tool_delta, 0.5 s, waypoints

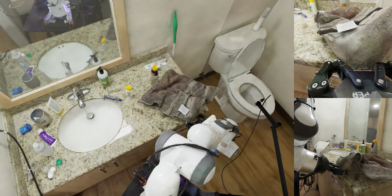R 276 1134 444, -54 39 75, 81 -2 59, 64. Camera 1151, 0 89 45, 100 0 0

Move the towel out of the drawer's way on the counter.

R503504502502502501501
